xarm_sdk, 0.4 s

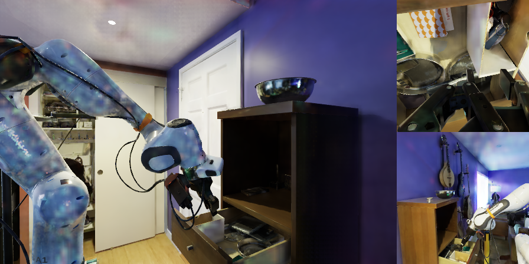R 445 -44 241, 45 23 -86, -3 97 25, 36. Camera 97 -627 513, 45 89 0, 89 -45 1
arm.set_servo_cartesian([444.6, -44.2, 241.3, 164.1, 26.2, 174.7])
arm.set_gripper_position(354)

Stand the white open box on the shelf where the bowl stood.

arm.set_servo_cartesian([436.8, -34.0, 228.3, 162.7, 26.7, 174.6])
arm.set_gripper_position(356)
